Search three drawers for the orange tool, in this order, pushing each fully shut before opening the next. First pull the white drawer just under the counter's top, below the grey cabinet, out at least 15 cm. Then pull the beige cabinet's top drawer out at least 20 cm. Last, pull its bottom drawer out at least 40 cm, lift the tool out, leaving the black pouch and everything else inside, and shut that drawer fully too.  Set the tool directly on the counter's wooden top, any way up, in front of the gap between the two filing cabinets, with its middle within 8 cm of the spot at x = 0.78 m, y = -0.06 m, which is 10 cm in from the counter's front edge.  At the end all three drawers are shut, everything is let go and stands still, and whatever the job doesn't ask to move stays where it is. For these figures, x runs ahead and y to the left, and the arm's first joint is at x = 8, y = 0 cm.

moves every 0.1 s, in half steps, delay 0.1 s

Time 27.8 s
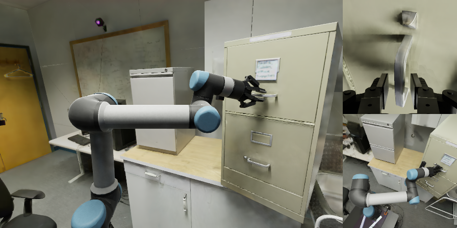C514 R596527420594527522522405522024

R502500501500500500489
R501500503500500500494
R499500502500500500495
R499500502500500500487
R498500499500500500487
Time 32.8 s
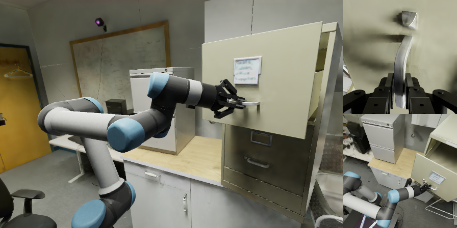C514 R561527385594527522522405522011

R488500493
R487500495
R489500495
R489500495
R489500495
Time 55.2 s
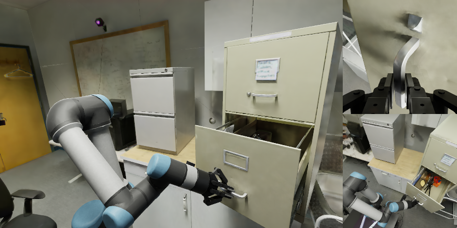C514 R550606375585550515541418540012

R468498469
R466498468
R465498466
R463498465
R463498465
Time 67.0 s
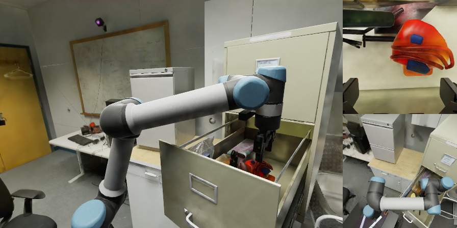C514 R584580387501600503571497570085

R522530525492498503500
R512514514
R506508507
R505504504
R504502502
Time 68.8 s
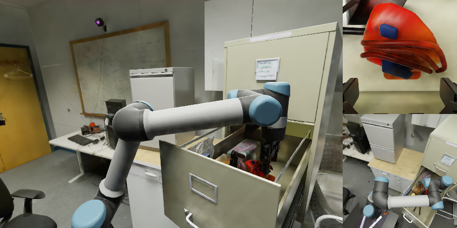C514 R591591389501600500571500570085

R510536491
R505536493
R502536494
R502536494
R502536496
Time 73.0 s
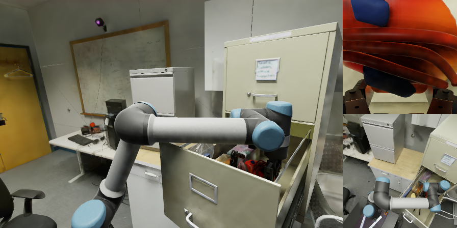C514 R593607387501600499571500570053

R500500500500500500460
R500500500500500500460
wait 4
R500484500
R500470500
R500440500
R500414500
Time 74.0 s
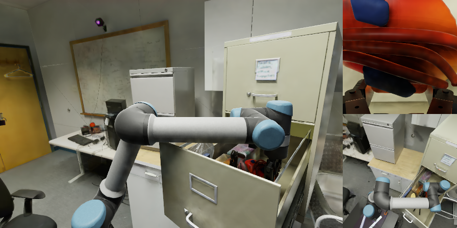C514 R593605387500600499571501570053

R505380493
R511354485
R492346462
R471344440499498497490
R443352419
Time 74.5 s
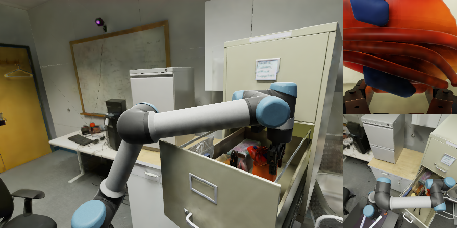C514 R594588385500600499571501570053

R448388433
R434390424
R425390421
R414382411498500495490
R398376407
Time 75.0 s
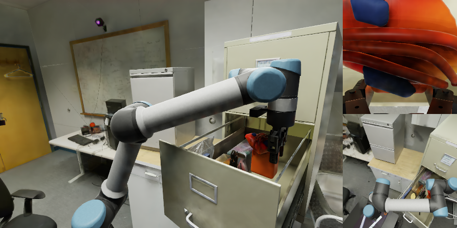C514 R584570372500600498571501570053

R417400428
R410398431
R397398439
R380392441
R362388446501498498490
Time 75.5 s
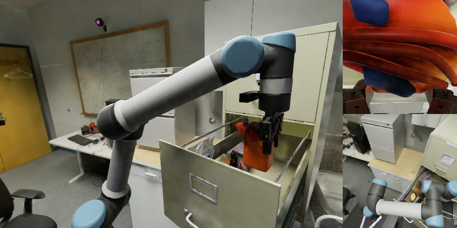C514 R572556361501600498571501570053

R390412462
R384412466503498497490
R376412469
R362404468
R350398465503500497490
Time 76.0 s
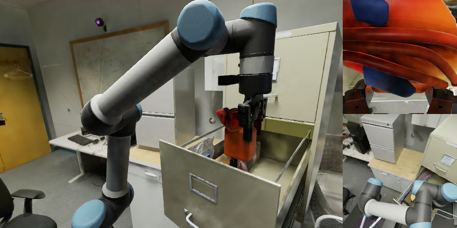C514 R552541354501600499571500571053

R383420474
R378418475
R375414473503500497490
R363406470
R351400468505500498490
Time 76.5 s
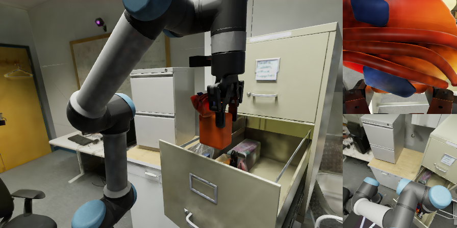C514 R533529349502600501571498570053

R382420476
R377418477
R413442485
R438458491
R464474498
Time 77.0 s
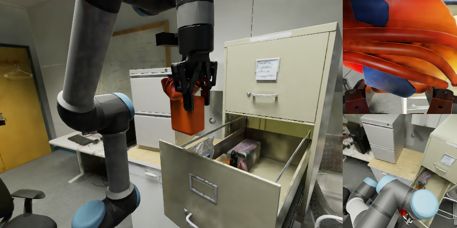C514 R517519345502600503571497570053

R480484500
R490490502
R494492504
R497494503
R498496504
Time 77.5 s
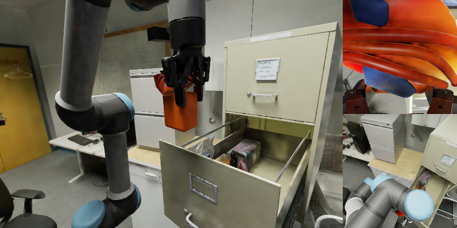C514 R514516344502600503571497570053

hold
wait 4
R500504500
R494510498
R484518497
R471530496
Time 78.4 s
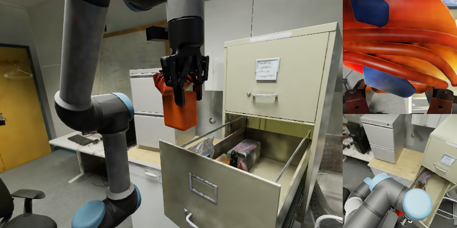C514 R513516345503600502571496570053

R458546497
R444562498
R435582501
R425600503
R419620507
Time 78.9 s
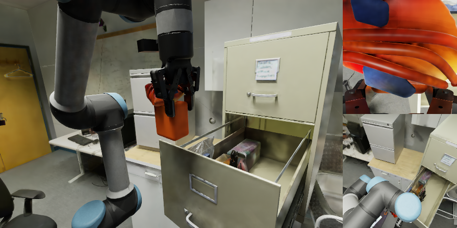C514 R507523344503600502571496570053

R414638514
R412656517
R413670522
R416678525
R421682528
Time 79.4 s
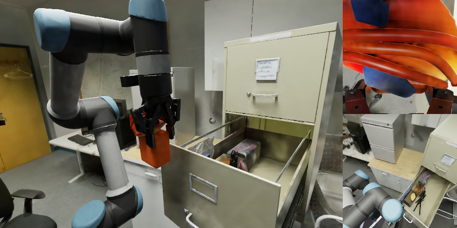C514 R494544347503600502571496570053

R427680528
R435670527
R444654524
R457628521
R468596515
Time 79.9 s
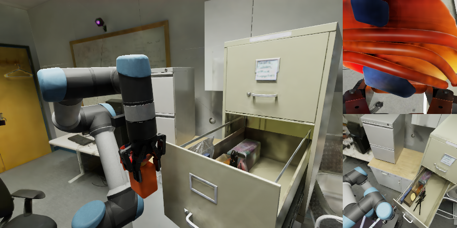C514 R483569351503600502571496570053

R481562509
R489536506
R495520502
R496510500
R498506499
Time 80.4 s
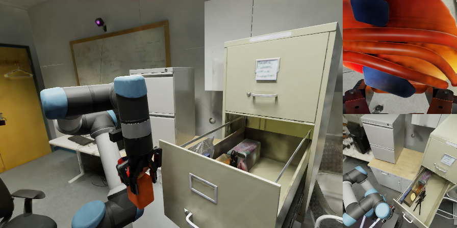C514 R480579353503600502571496570053

hold
hold
hold
R508500508
R517500516
R525500523
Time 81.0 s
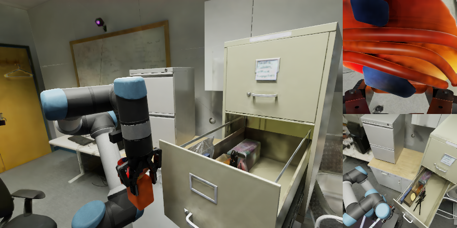C514 R480579353503600502571496570053

R531498530
R528498527
R523496523
R520496519
R517496516
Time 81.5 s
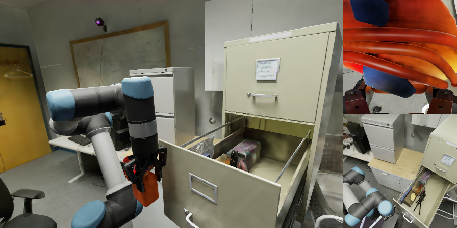C514 R484580356502600503571496570053

R517496516
R518496514
R518496514
R519496517
R520496519
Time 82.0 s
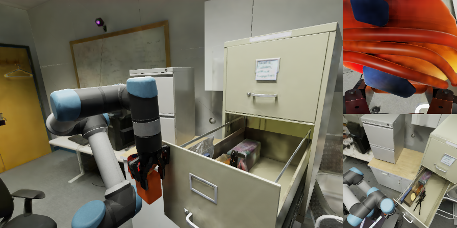C514 R486580359502600503571497570053

R527496524
R530496528
R534496532
R535496534
R537496535
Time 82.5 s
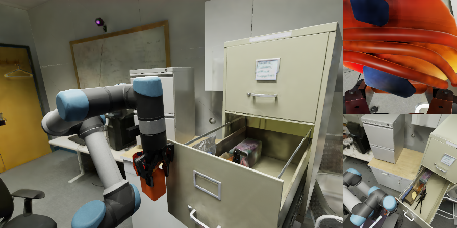C514 R490580362502600503571497570053

R537496535
R539496536
R537496535
R537496535
R537496535
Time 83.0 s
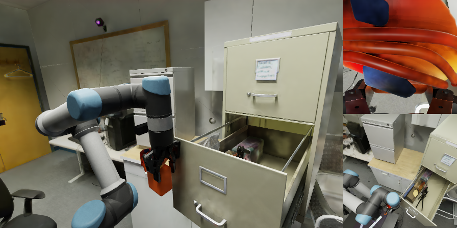C514 R495580368502600503571497570053

R537496535
R539496536
R539496536
R539496536
R539496536
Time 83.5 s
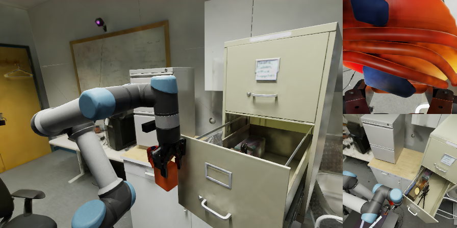C514 R500580373502600503571497570053

R537496535
R537496535
R539496536
R539496536
R539496536
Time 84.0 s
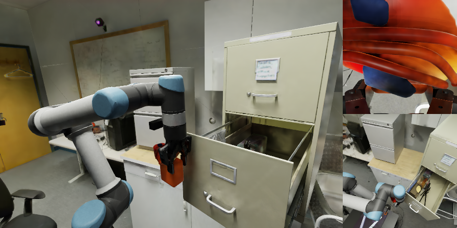C514 R506580378502600503571497570053

R539496536
R539496536
R539496536
R539496536
R539496536
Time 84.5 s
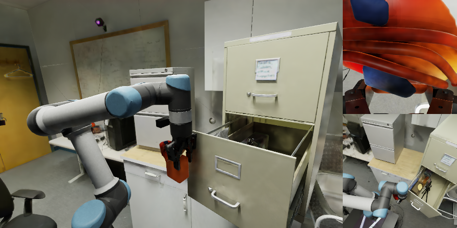C514 R511580384502600503571497570053

R539496536
R539496536
R539496536
R538496538
R538496538
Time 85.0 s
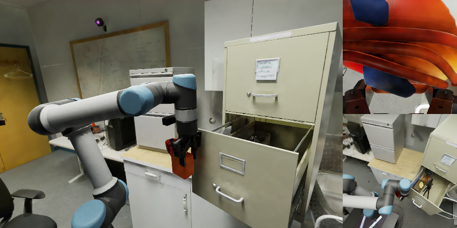C514 R516580389502600503571497570053

R540496539
R539496536
R539496536
R539496536
R539496536
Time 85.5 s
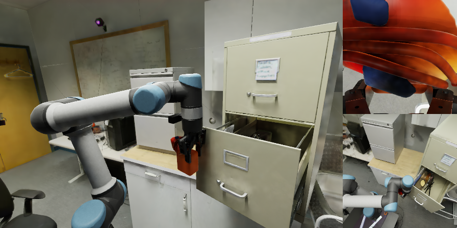C514 R521580394502600503571497570053

R538496538
R540496539
R540496539
R540496539
R539496536
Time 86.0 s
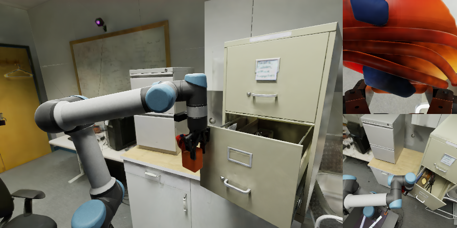C514 R526580399502600502571497570053

R539496536
R539496536
R538496538
R540496539
R540496539
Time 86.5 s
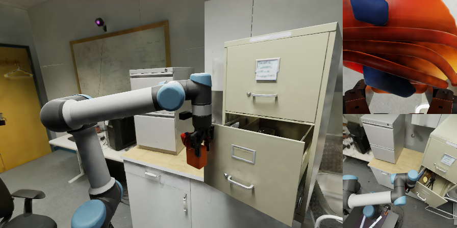C514 R531580404502600503571497570053

R540496539
R540496539
R538496538
R538496538
R538496538
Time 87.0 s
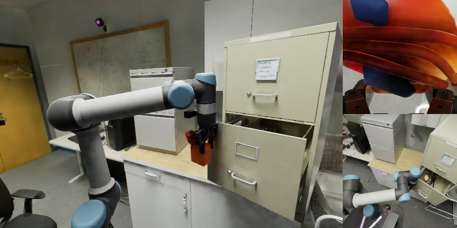C514 R536580409502600502571497570053

R540496539
R540496539
R540496539
R540496539
R540496539
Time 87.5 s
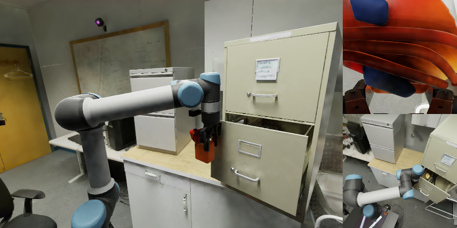C514 R542580414502600502571497570053

R538496538
R538496538
R538496538
R538496538
R540496539
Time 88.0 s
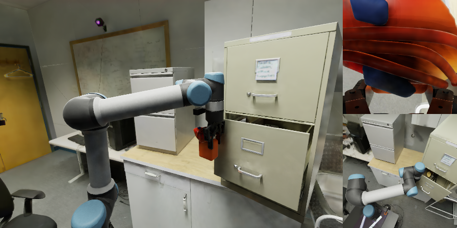C514 R547580420502600502571497570053

R540496539
R540496539
R538496538
R536496537
R536496537
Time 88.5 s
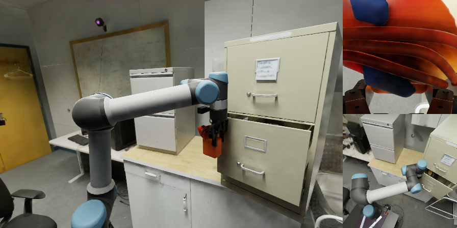C514 R552580425502600502571497571053

R536496537
R535496534
R532496533
R531496530
R528496527
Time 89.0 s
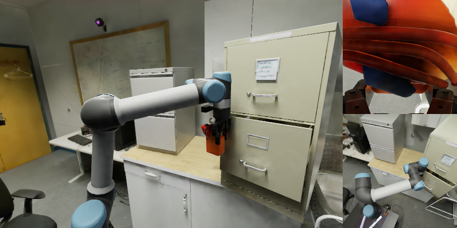C514 R557580430502600502571497571053

R524496525
R523496523
R521496522
R520496519
R518496519
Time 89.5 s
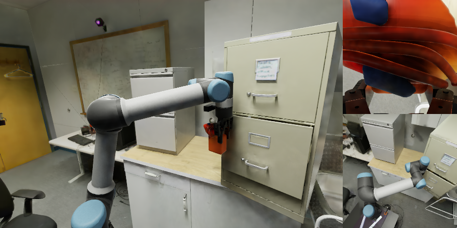C514 R561580433502600502571497571053

R516496518
R515496515
R513496514
R512496512
R511496511
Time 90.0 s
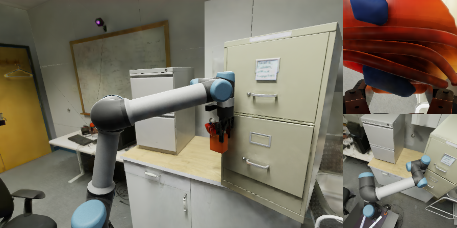C514 R563580435502600502571497571053

R509496510
R509496510
R507496509
R509496510
R509496510
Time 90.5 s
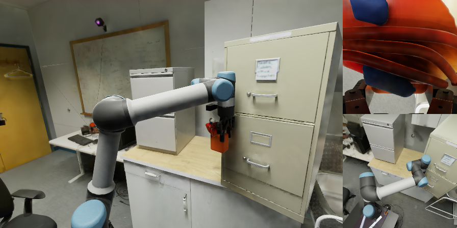C514 R564580436502600502571497571053

R509496510
R509496510
R507496509
R507496509
R508496508
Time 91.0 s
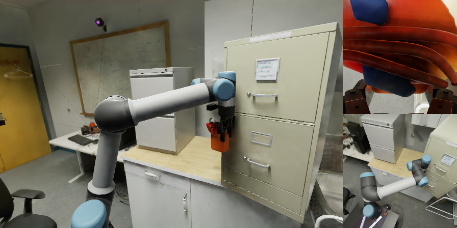C514 R564580437502600502571497571053

R508496508
R508496508
R508496508
R506496507
R506496507
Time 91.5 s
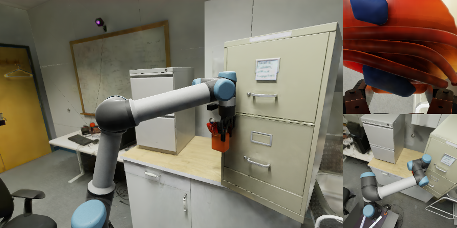C514 R565580437502600502571497571053

R506498507
R506498507
R506498507
R506498507
R506498507
R506498507
R475476503
R444454498
R415434497
R391420495
R380412497
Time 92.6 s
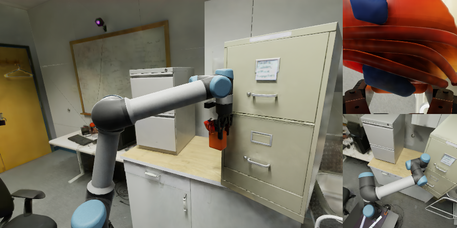C514 R560576437502600502571497570053

R373410498
R400430499
R430450501
R458470502
R478484501
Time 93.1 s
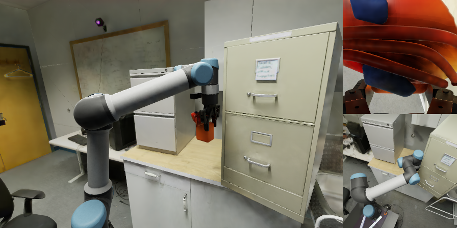C514 R545565436502600502571497570053

R488492503
R492494503
R495496502
R497498503
hold
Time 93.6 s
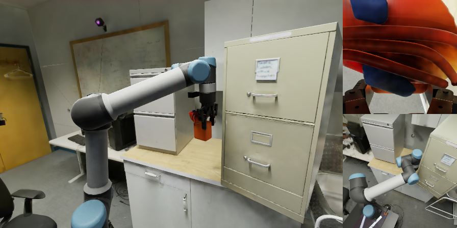C514 R543563436502600502571497570053

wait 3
R508518516
R523566568
R535638643497500501490
R533722725
R525698699
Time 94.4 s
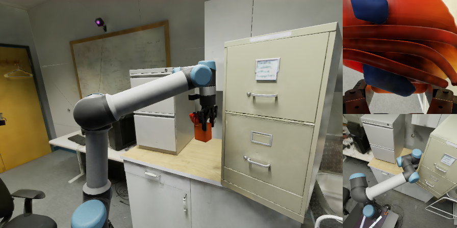C514 R545572447502600502571497570053

R512654651
R487694685495500502490
R484650641
R454714697
R459672654
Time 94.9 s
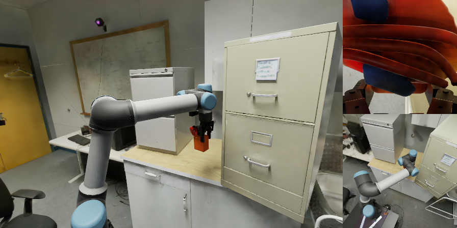C514 R545599474502600501571498570053

R427714684496500500490
R438666637
R420680644
R424654618
R442616586
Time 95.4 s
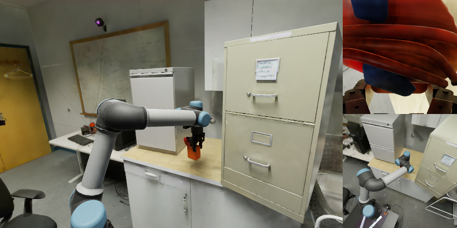C514 R537624496502600500571499570053

R460578553
R479546528
R491526511
R496516505
R500512500
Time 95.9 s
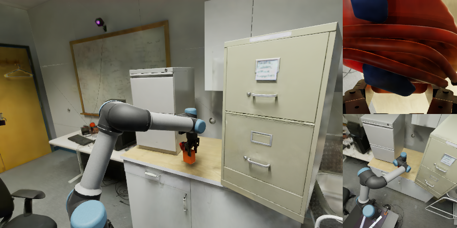C514 R531635505502600499571499570053

R500508500
R501506498
hold
hold
hold
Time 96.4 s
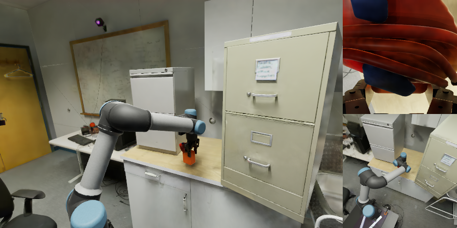C514 R530636505502600499571500570053

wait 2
R506508502
R509518504
R515530506
R515532506
R513530505
R509528504
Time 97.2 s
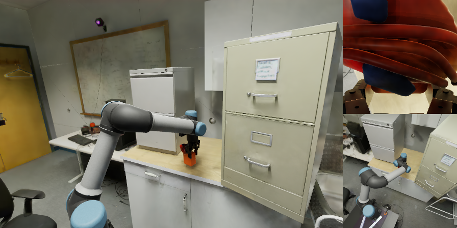C514 R532639506502600499571500570053

R506522502
R504516502
R502510501
R503506499
R501504498500500500525
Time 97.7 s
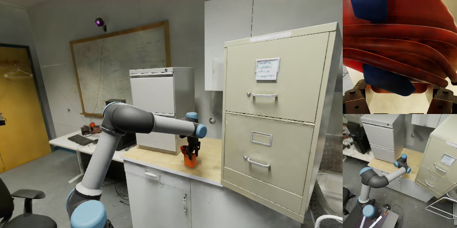C514 R532642506502600499571500570053

R501502498500500500525
R500502500500500500525
R500500500500500500525
R500500500500500500522
R500500500499500502508
